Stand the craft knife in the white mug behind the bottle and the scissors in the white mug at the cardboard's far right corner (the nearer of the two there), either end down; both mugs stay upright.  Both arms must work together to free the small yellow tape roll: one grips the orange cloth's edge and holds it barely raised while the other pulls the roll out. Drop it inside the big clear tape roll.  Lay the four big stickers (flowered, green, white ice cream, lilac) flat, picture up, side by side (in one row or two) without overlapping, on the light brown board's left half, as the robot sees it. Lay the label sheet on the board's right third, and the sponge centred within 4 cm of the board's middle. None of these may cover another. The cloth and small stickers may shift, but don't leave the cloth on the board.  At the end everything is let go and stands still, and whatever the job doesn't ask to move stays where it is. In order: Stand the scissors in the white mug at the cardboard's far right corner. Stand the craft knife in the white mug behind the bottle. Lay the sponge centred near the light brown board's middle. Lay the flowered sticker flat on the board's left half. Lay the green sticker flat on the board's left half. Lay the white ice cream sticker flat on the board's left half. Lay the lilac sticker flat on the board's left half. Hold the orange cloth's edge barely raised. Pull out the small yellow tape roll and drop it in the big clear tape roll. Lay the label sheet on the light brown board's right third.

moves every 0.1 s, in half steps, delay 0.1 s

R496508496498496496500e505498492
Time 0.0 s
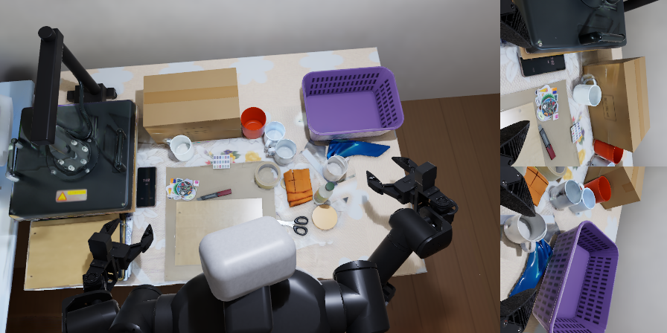C573 R600768339462557573588499547093e575762233 L410772295514559579598500483093e431732166

R485532485493486485500e514496471
R466566469488472475500e526488442
R446598448482458469500e538478417
R426624420478448468500e546466399
R406636391476438472500e550452391
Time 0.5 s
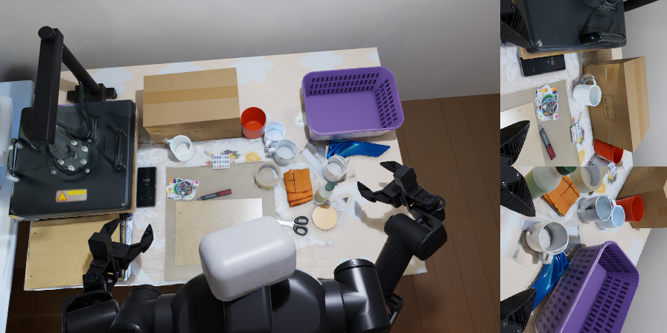C573 R591784331458571557570486570093e580758221 L410772295514559579598500483093e431732166

R390638360475434480500e552440392
R382630337477436488500e550430399
R383610323478442498500e545426413
R394582328479450507500e537432431
R418556356481462509500e530444452
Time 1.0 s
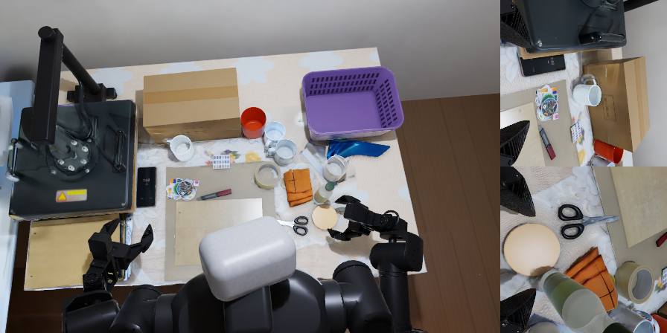C573 R563812294444581518523494597093e591744200 L410772295514559579598500483093e431732166

R451530406487478507500e518464473
R479512456494492504500e507484486
R495504488
hold
hold
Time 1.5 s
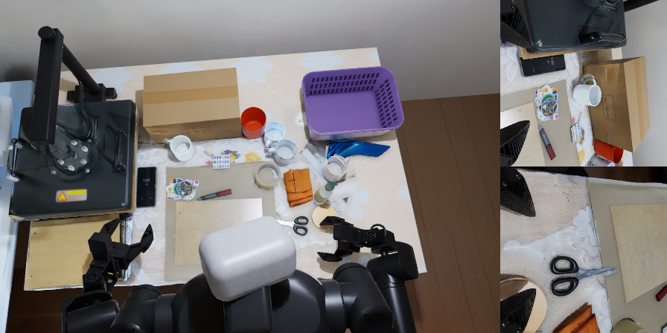C573 R557815282441580508514500599093e594739195 L410772295514559579598500483093e431732166

hold
R492502505502500502489
R487502513502500506489
R483502519501500508491
R480504523502498506500
R478504524502498506500
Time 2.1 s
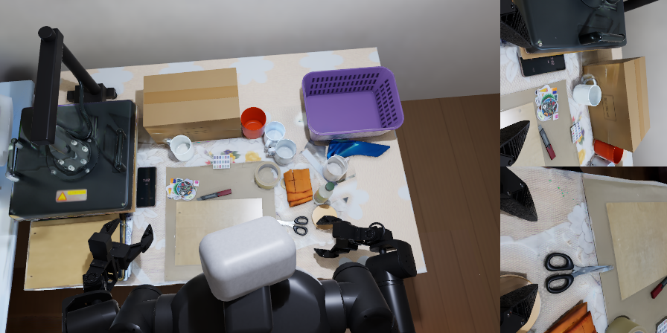C573 R553816286437577509514500599082e594741198 L410772295514559579598500483093e431732166

R483502519
R485502519500500506500
R482502521499500508500
R480502525501500508500
R483502517
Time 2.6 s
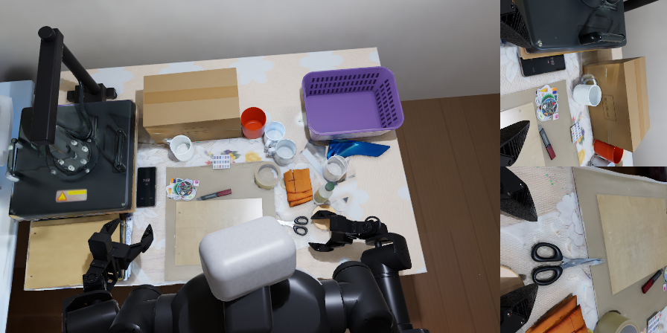C573 R549817290433574509514500599082e593744202 L410772295514559579598500483093e431732166

R483506517502500504500
R482510521502500506500
R482510521502500506500
R487516515
R489522507
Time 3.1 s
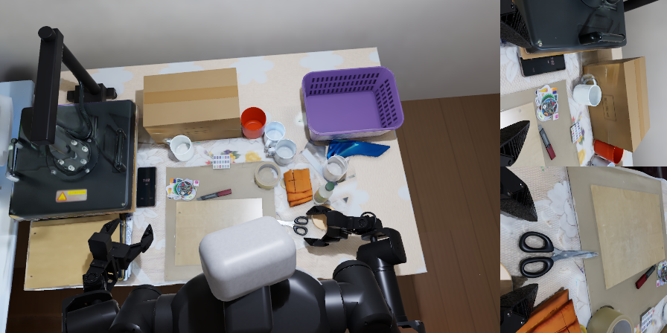C573 R545820295431571510514500599082e592747206 L410772295514559579598500483093e431732166

R492524503
R492520501
R492516501
R496510502500500502460
R498504502500500502460
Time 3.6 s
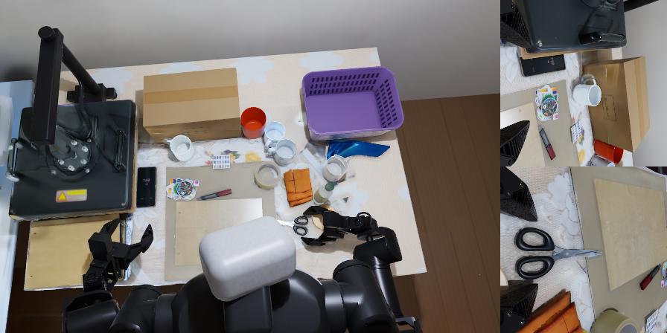C573 R544824295430571510513500599074e592749207 L410772295514559579598500483093e431732166

R500500502500500500460
R500500500500500500460
R500500500500500500460
R500500500500500500460
R500490500
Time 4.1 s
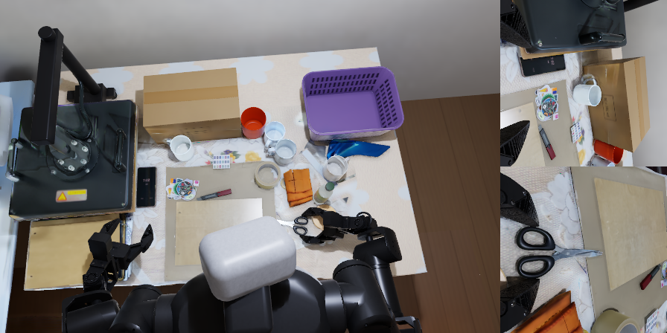C573 R544824295430571510513500599071e592749207 L410772295514559579598500483093e431732166

R500480500
R500454500
R502434500
R502454502
R502484502
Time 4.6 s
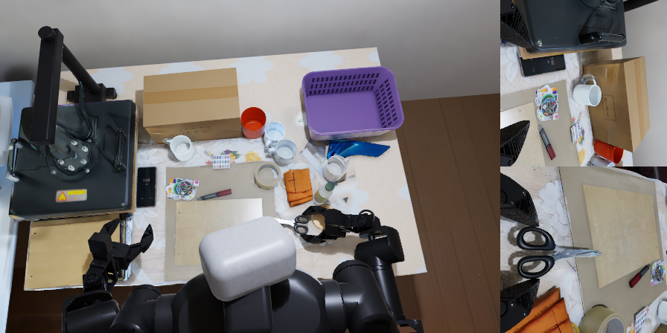C573 R544814295430571510513499599071e592747206 L410772295514559579598500483093e431732166

hold
hold
hold
R498492502500498496490
R496484506501496490490
R487466517503490480490
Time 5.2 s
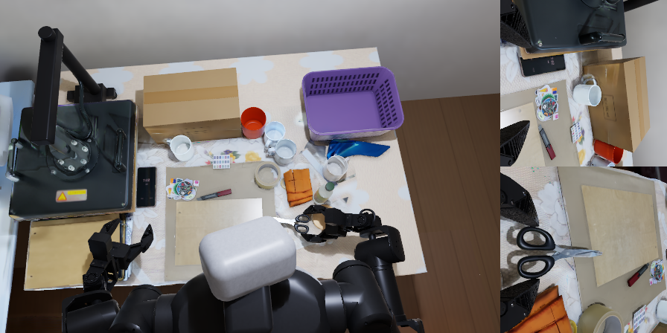C573 R544813295433573509513500599071e593748208 L410772295514559579598500483093e431732166

R480452527504486474490
R471438534506482470490
R469436534506482468490
R467432536508482469490
R467434536508480467490e548496632
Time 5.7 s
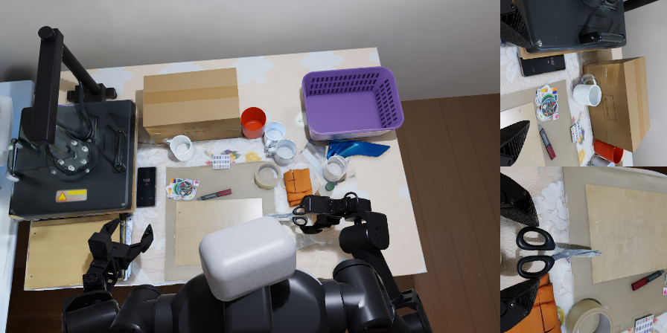C573 R540800302455589504501496600071e599748224 L410772295514559579598500483093e431732166

R467434536506480466490e546484658
R469436534506478466490
R467436536508480467490
R469438538508480467490e532362749
R485434539507480458490e501316759
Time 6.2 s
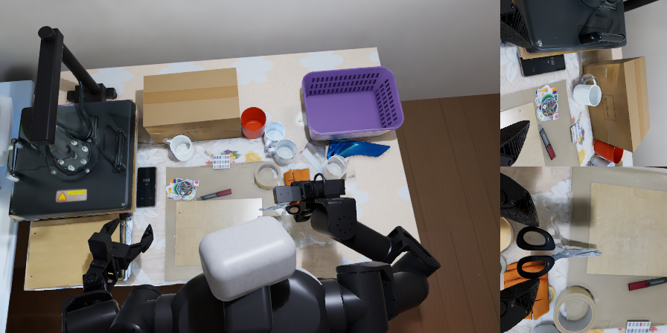C573 R532786309479598502485495599071e604740262 L410772295514559579598500483093e431732166

R493428544508480452490e455284753
R504424554510480447490e427274727
R517420565512482441490e410278692
R535434573514488447490e426312637
R541448573513494459490e450356583
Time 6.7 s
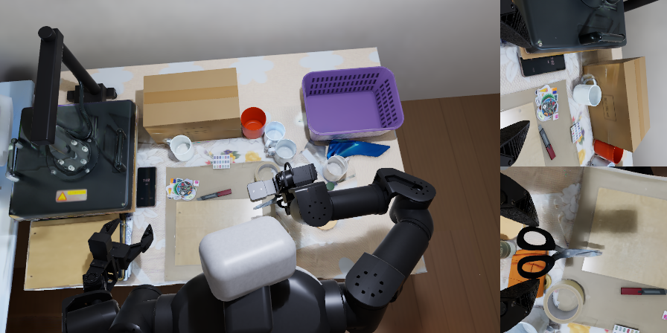C573 R528774316505600502471499596071e598713296 L410772295514559579598500483093e431732166

R531464564512496477490e477414534
R513484535505498490490
R508496523
R510500525
R512500531
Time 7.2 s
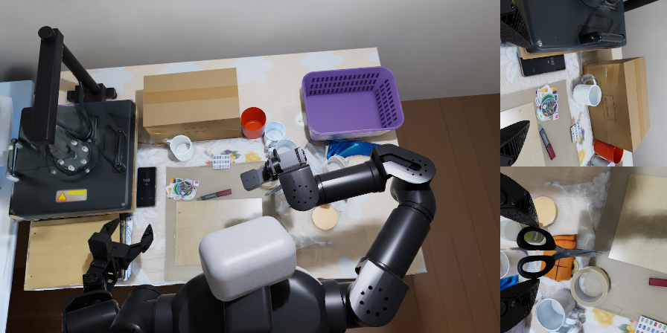C573 R532771324513599506469499595071e594699304 L410772295514559579598500483092e431732166

R508500525e504478500
R508500525502500498490e502470504
R512492533
R512498531
R510498525
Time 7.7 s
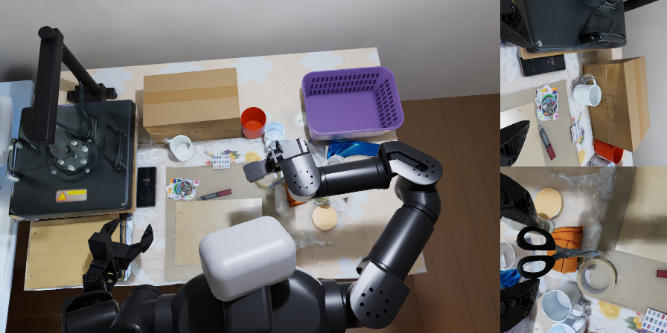C573 R534771330514599506468499595071e595695303 L410772295514559579598500483092e431732166

R508498527500500498490e500480502
R510500529e500476502
R514496533
R512498525
R512498525
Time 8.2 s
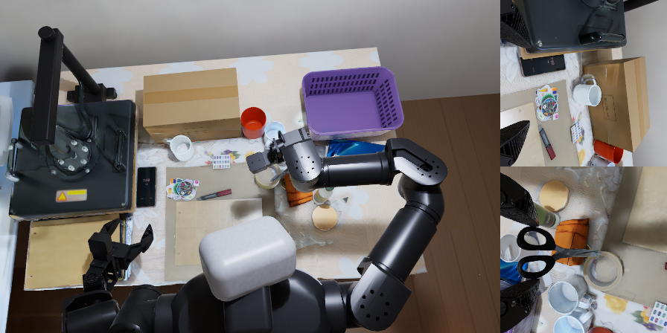C573 R537771337515599506468499595071e596692303 L410772295514559579598500483092e431732166

R510498529502500498490
R512496533e496482504
R510498527e496480504
R510496527500500496490
R510498529
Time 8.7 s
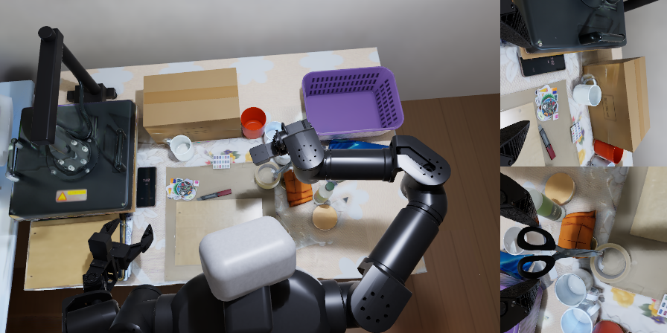C573 R539771343516598506468499595071e596691303 L410772295514559579598500483092e431732166

R512498531
R512500525
R512500525
R512498529502500498490
R512498531
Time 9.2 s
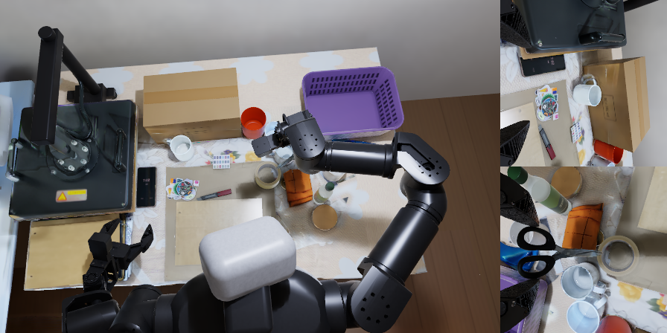C573 R541771350517598507467500594071e595690303 L410772295514559579598500483092e431732166

R510498525
R510500525500500498490
R512498529
R512498531500500498490
R510498525e494486504
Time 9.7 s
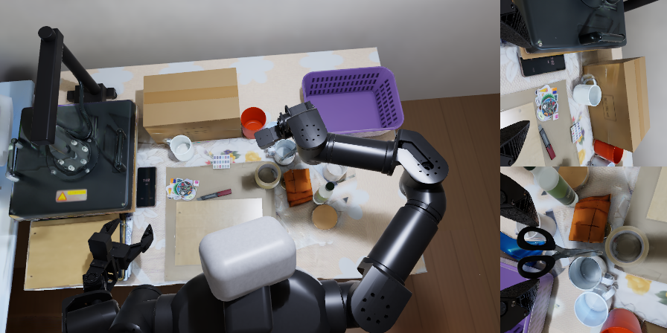C573 R543771356518598507467500594071e595689304 L410772295514559579598500483092e431732166

R508500521500500498490e494486504
R510498523
R510498523
R508498521502500498490
R507498519
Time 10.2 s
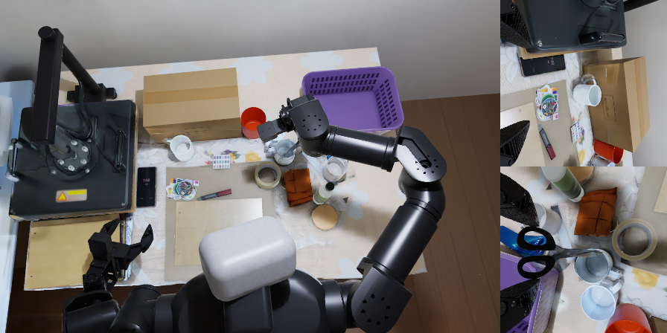C573 R545771361520598507467500594071e593688304 L410772295514559579598500483092e431732166

R505500514
R507498515
R505500514
R505500514
R503500512500498498490
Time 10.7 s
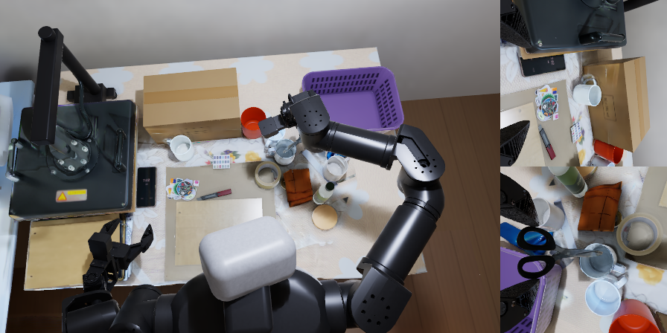C573 R547771364520598507466500594071e593688305 L410772295514559579598500483092e431732166

R503500510
R505500510
R507498511
R505498510
R503498510
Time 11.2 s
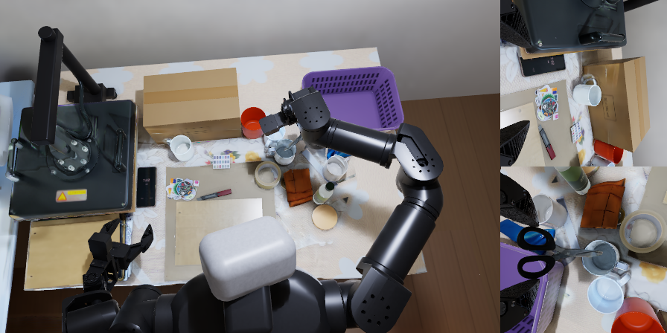C573 R547771366520598507466500594071e592688305 L410772295514559579598500483092e431732166

R503498508
R503498508
R503498510
R503500510
R503500508
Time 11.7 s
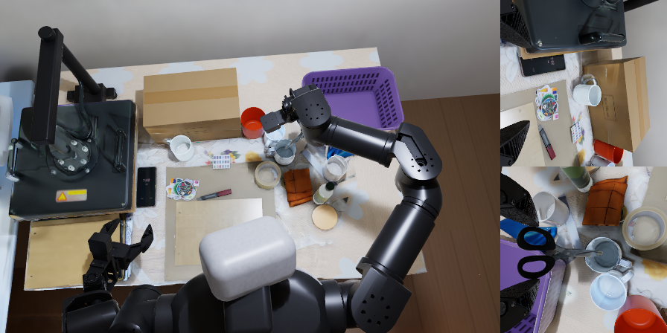C573 R548771368521598507466500594071e591687305 L410772295514559579598500483092e431732166

R502500506
Re496490502
hold
R502496502
hold
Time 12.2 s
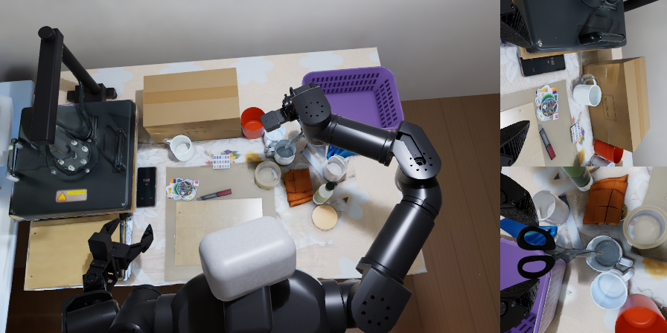C573 R548771368520598507466500594071e591687306 L410772295514559579598500483092e431732166

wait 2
R500508500
R500518500
R498528498
R498534496
R496534496
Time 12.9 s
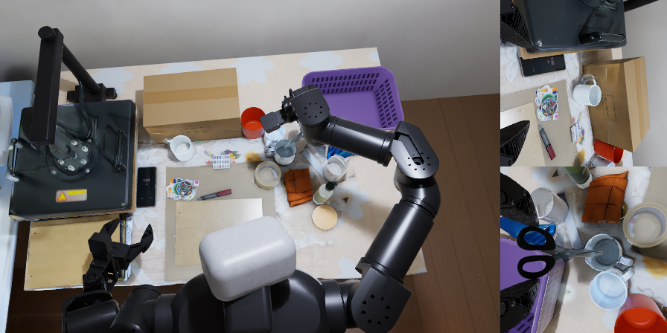C573 R548776368520598508465500594071e590689306 L410772295514559579598500483092e431732166

R498526496
R498524498
R496528498
R494532496
R496526496
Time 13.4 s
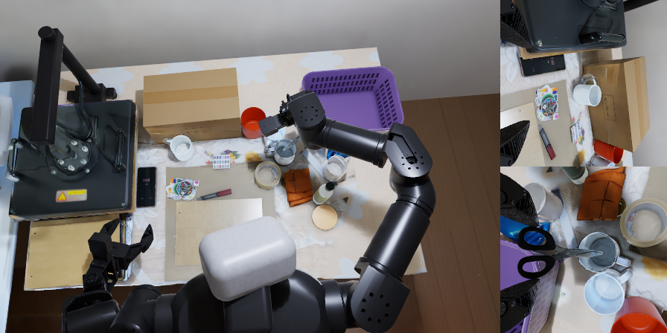C573 R546781368520598508465500594071e589692307 L410772295514559579598500483092e431732166

R496526496
R496528498
R494534496
R496526496
R496526496
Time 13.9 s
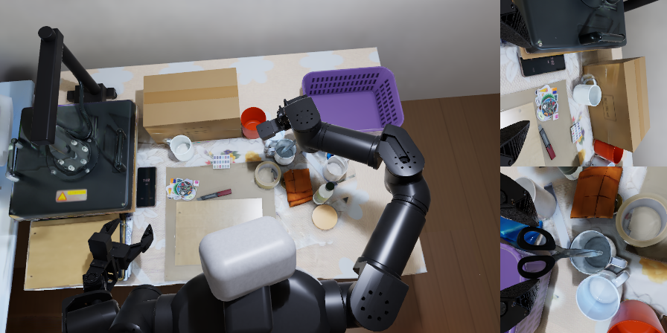C573 R545788367520598508465500594071e587695307 L410772295514559579598500483092e431732166

R496528498
R496532496
R498524496
R498522496e494522500
R496522498e494524500
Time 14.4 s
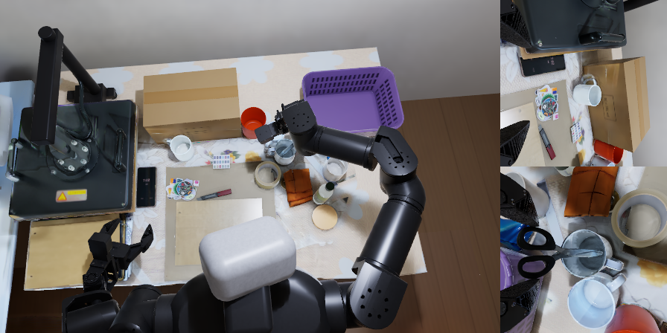C573 R544793367521597508465500594071e585698308 L410772295514559579598500483092e431732166

R494518494500500500519
R496506498500500498519
R498500500500500500516
R500502500500500500508
hold
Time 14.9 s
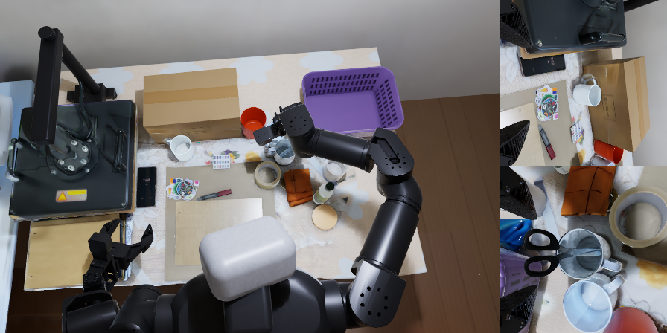C573 R544795367521597508465500594088e585700308 L410772295514559579598500483092e431732166

hold
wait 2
R500476498
R500450498
R500434504
R498432506
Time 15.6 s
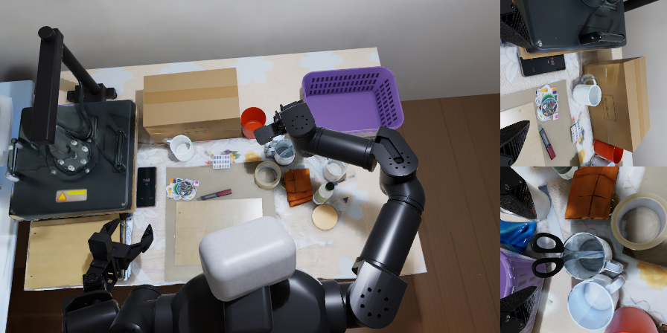C573 R544786366522597507465501594088e586696307 L410772295514559579598500483092e431732166

R498440504500500500460
R498446504502500500460
R498468504502500502460
R498486504500500502477
R500496502500500500491
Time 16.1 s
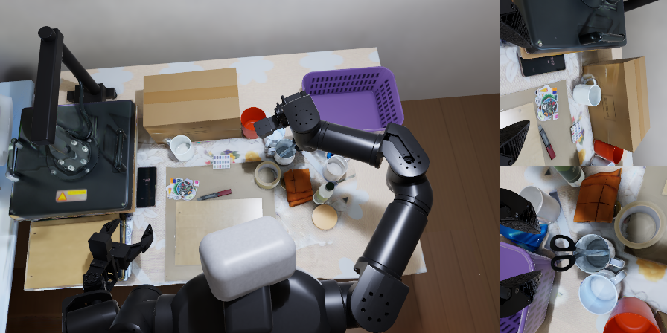C573 R544778366521597507465500594045e588692307 L410772295514559579598500483092e431732166

hold
hold
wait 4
R488508495498500504500e498506500
R459534481495496512500e494526502
R417568462490490521500e490554499
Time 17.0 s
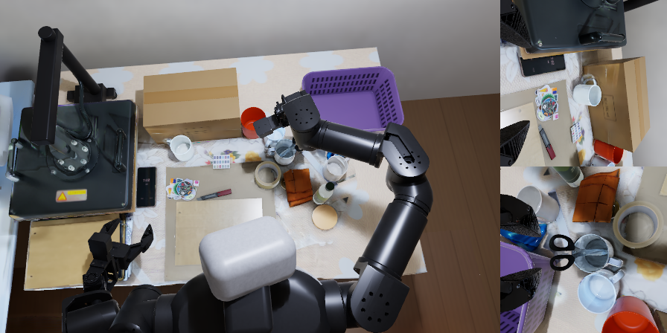C573 R541780366518598508465499594043e587696307 L410772295514559579598500483092e431732166

R380596435486488533500e484582497
R354608413481490543500e483600487
R341606396478496549500e484612477
R334594387478502553500e483618465
R342576388476508554500e485618453
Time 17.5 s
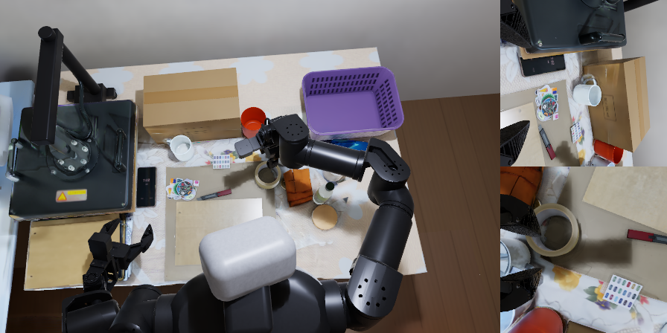C573 R505803346481598494459497591043e583716303 L410772295514559579598500483092e431732166

R357558395476512552500e488610443
R382542413479518547500e490598439
R407528431481520539500e492580441
R436518449484518529500e496558452
R464510471491512517500e498536468
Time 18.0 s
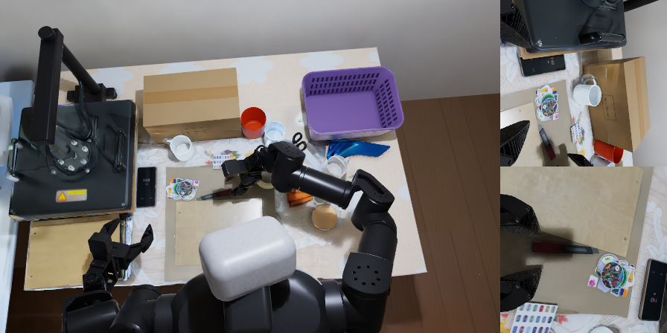C573 R476813327445582485472499596043e580737292 L410772295514559579598500483092e431732166

R487504489495506508500e501516484
R496500498
hold
hold
hold
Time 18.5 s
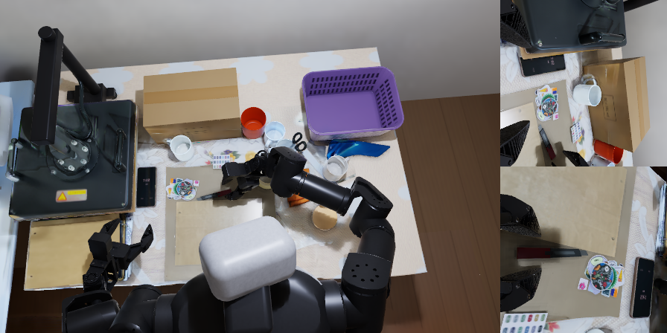C573 R475813325442580485475500597043e580741288 L410772295514559579598500483092e431732166

R500512500497500508489
R500520500497500514489
R506534500495502514491
R504534500495502512500
R504534500495502512500
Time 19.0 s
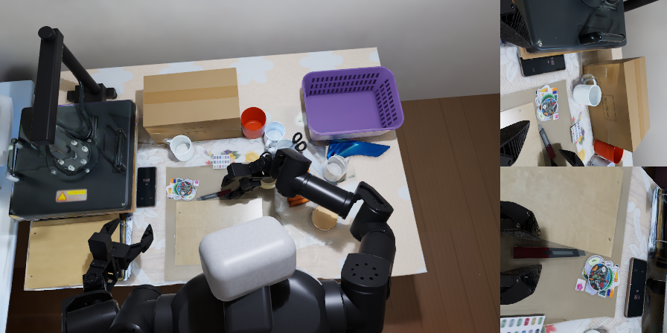C573 R474818325433572483474499597032e581743286 L410772295514559579598500483092e431732166

R500520500497500508500
R502520500
R496514500
R498512498500500500468
R502508496500500498468
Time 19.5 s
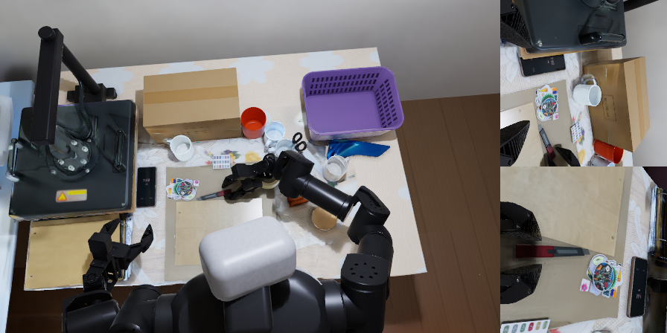C573 R474821326431570482475499597023e579745284 L410772295514559579598500483092e431732166

R502504498500500498478
R500504498500500500484
R502504498500500500484
R502504498498500500484
R500494496
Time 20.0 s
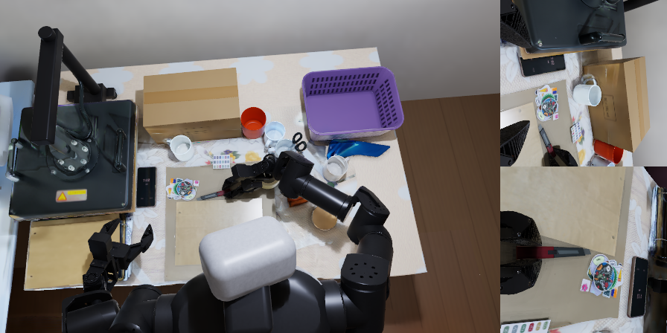C573 R474821326431570482475500597018e580744284 L410772295514559579598500483092e431732166

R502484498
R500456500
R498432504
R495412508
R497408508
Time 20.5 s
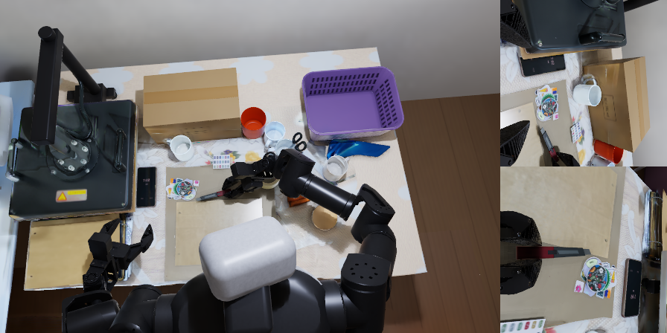C573 R474811324432571481475501597018e583742285 L410772295514559579598500483092e431732166

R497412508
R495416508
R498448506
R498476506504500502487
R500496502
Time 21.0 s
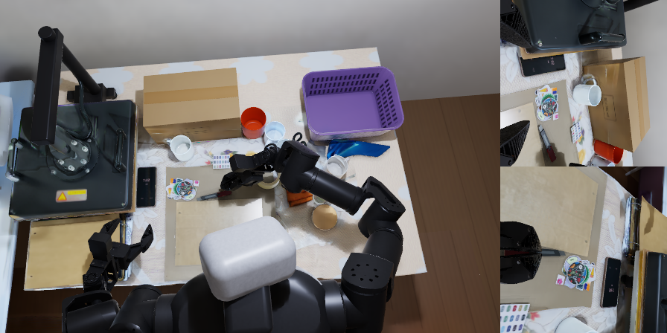C573 R474797325432571482475500597000e586738287 L410772295514559579598500483092e431732166

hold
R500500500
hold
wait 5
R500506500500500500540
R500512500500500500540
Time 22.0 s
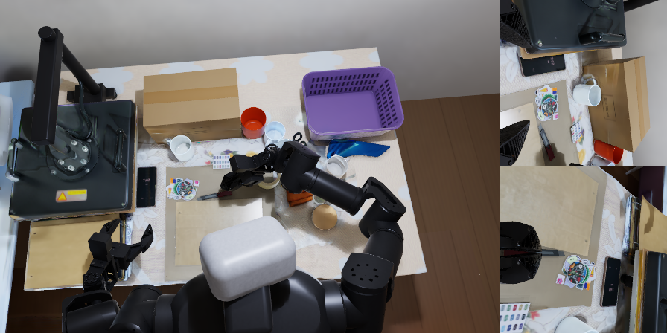C573 R474797325431570483475499597006e586739287 L410772295514559579598500483092e431732166

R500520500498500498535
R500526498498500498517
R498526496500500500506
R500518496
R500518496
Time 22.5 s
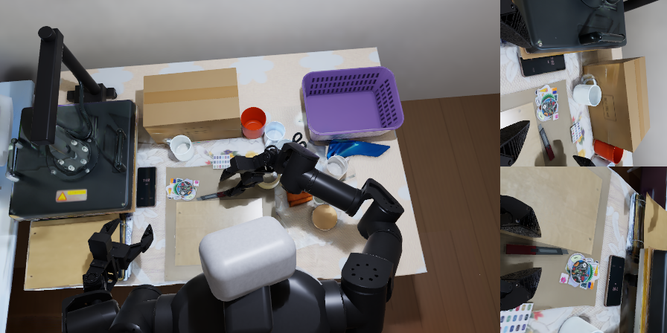C573 R474802326431571483475499597042e586740287 L410772295514559579598500483092e431732166

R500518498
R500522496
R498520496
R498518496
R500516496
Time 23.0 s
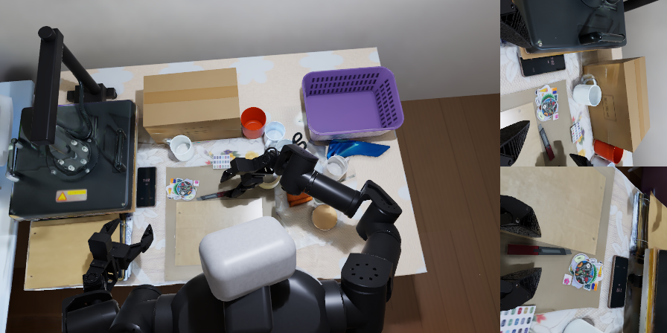C573 R474805326431571483475499597042e585741286 L410772295514559579598500483092e431732166

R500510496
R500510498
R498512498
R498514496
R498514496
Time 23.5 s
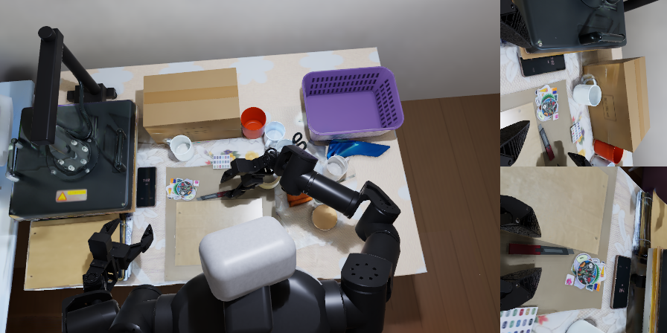C573 R474808326431571483475499597042e584741286 L410772295514559579598500483092e431732166

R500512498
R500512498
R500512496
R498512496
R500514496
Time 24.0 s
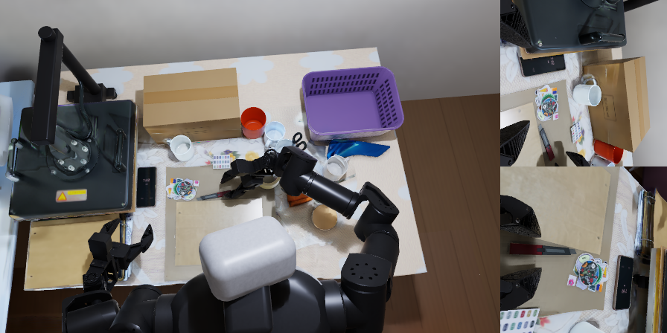C573 R474810326431571483475499597042e584742285 L410772295514559579598500483092e431732166

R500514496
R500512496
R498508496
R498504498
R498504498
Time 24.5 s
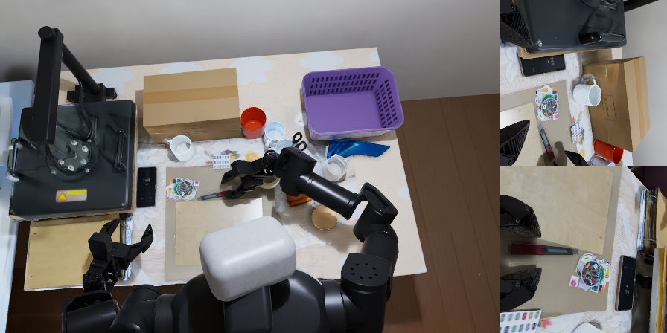C573 R474811326431571483475499597042e583742285 L410772295514559579598500483092e431732166

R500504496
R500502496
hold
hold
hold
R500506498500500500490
